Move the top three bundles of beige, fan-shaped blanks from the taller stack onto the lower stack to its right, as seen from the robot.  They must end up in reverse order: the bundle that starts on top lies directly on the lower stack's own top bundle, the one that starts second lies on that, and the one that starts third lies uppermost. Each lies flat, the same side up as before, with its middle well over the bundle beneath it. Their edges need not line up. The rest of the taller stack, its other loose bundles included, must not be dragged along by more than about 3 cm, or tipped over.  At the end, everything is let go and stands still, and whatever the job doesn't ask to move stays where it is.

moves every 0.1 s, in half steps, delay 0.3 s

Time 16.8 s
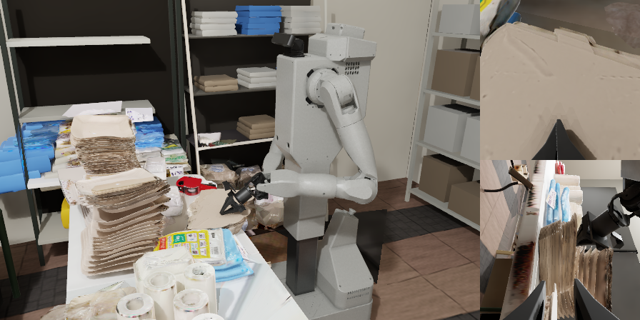C521 R524730720479504402500400496024e579666851 L480716653422559479474500596000e631690664

R504502501 L504504501
R507500488 L506514502501500496500
R507498475498500499500 L506522500502500494500
R508488450494500500500 L514518503
R511482431494500500500 L526516505
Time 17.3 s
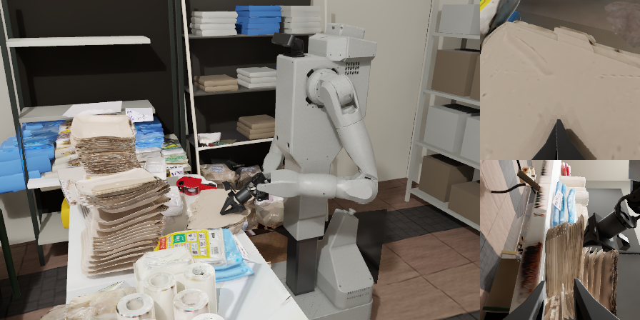C521 R525731720480505402500400495024e579667851 L480716654422559479474500596000e631690664

R509470414 L533516508
R504456408497498501500 L539518510e533486485
R491450397 L530508507e524490481
R481452391495498502500 L520498503
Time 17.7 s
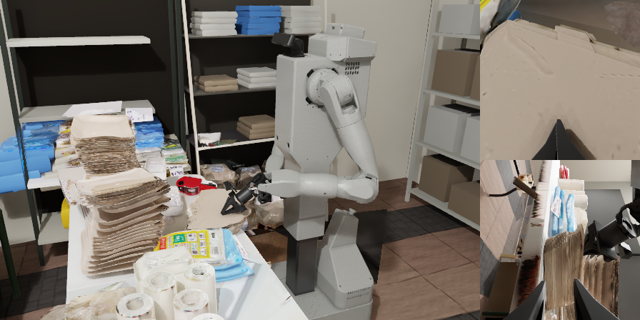C521 R529730709480504402499400497024e581671845 L482716654422559479473500596000e633689664

R468460390497496503500 L514476492
R462466396 L508456484
R462476413 L507454453
R470486427497498501500 L505452429
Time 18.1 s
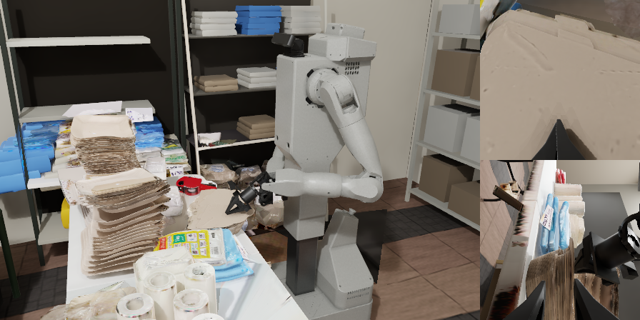C521 R528722689483503402499400498024e581679833 L486716655424562479474500597000e636688662

R479496447 L506460410e505480423
R487500461 L507462407e505476412
R492500480 L505462406
R498502493 L506464410
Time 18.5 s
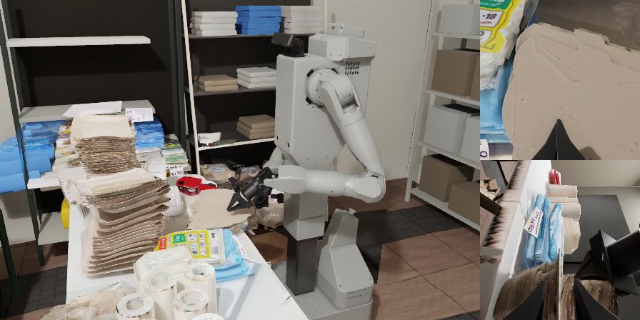C521 R522718674484501401500400499024e577685822 L488707643424562480473499596000e637686655

L502474443
L502482467e503476446
L500492489e503482458
L499496491
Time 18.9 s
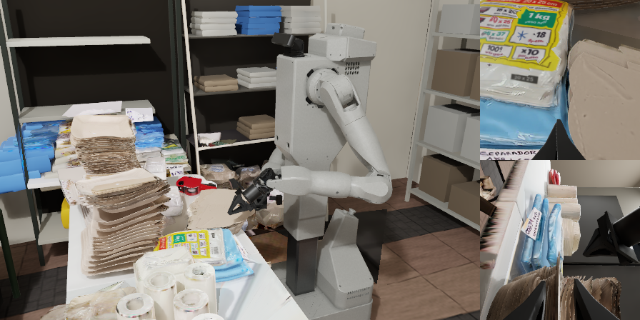C521 R520718672483501401500400499024e576687819 L489701625425562478473501596000e638682643

L497494490
L496496499
hold
hold
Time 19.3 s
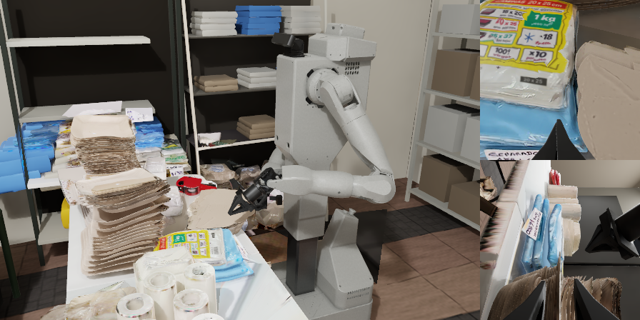C521 R520719672484501401500400499024e576687819 L490700624425563479474500597000e638679637

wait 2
R495500492500500500491
R490500481500500500491
R484498475500500500495
R481494472
R481494472
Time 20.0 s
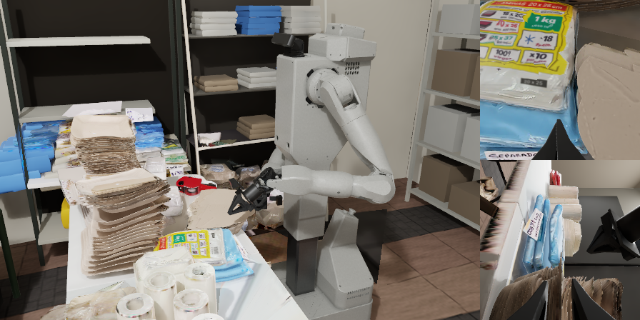C521 R520720671484502401500400498015e576687817 L489700624425563479474500596000e638679637

R482496474
R489496483498500499486
R494496493498502499486
hold
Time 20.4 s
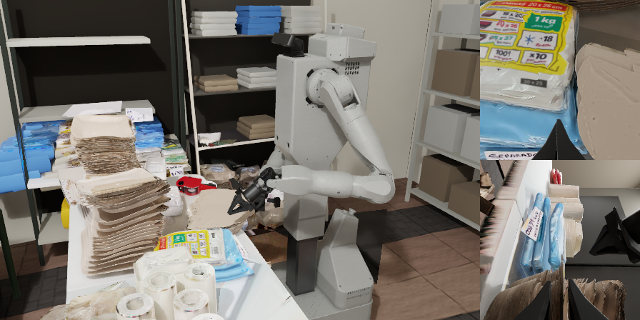C521 R517719666484502401500400498015e574689813 L489700624425563479474500596000e638679637

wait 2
R500492500
R502488501
R502480507
R502470511
R503474510
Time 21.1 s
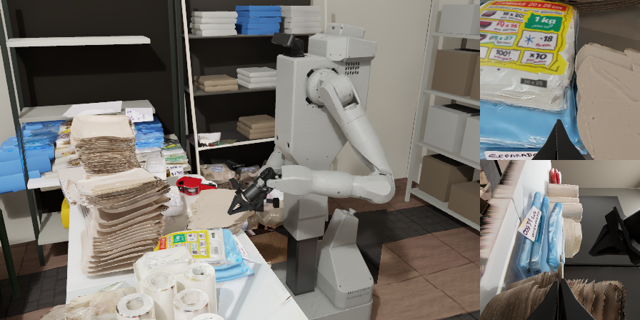C521 R517719665484501401500400498003e574690812 L489700624425563479474500596000e638679637

R499492508
hold
hold
hold
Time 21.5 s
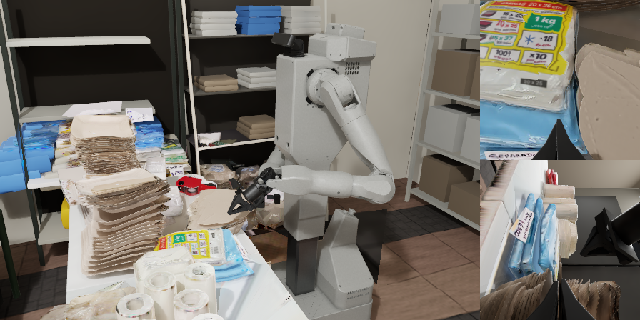C521 R517714665484501401500400499003e575689814 L489700624425563479474500596000e638679637

R499498525
R497498548
R498498585502498501498
R499498606
R502496620
R504500621500496500498
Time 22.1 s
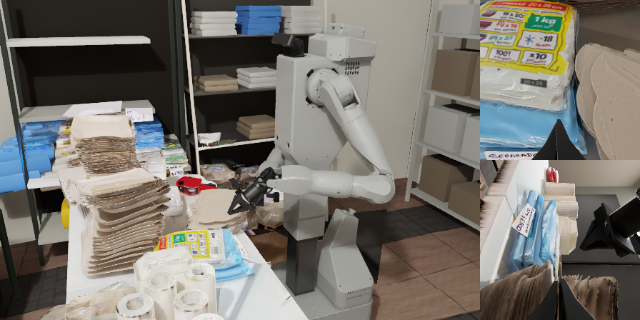C521 R516714673483501401500400499003e575686821 L489700624425563479474500596000e638679637

R507500620
R504500621
R503496623503496499498
R507498620
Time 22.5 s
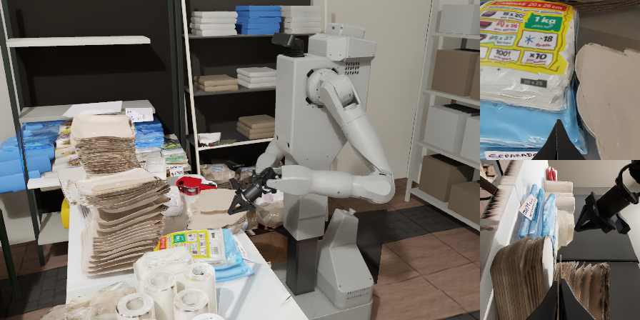C521 R515713697485500401500400500003e574675840 L489700624425563479474500596000e638679637

R506498617
R506500617
R507518596
R508538577e481458534
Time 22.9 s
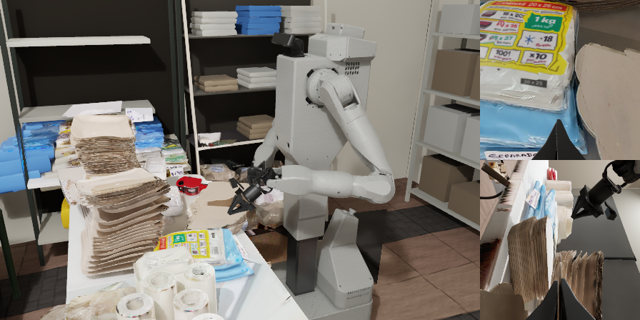C521 R514712721486500401500400500003e572662856 L489700624425563479474500596000e638679637

R502562546e490498503
R497574525
R492560510
R492538499
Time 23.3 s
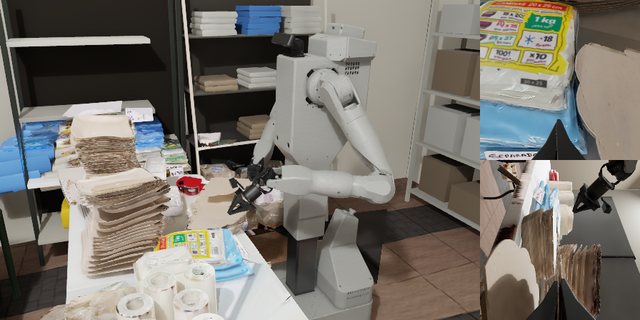C521 R516717737487501401499400499003e570653864 L489700624425563479474500596000e638679637

R495520496
R495518496
R497510497499498502522
R499504497499498502522
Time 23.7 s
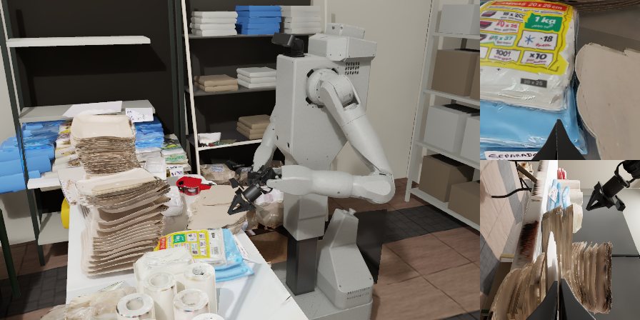C521 R515728739486502401499400498003e570656862 L489700624425563479474500596000e638679637

R499500497500498500517
hold
hold
hold
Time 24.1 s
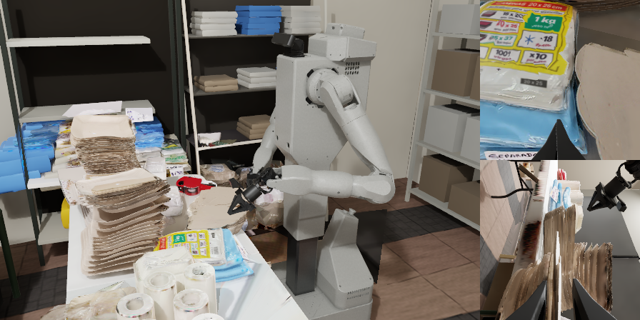C521 R514729739487502401500400498024e569658861 L489700624425563479474500596000e638679637

R503500510
R507502522
R514504542
R522508555
R523500558
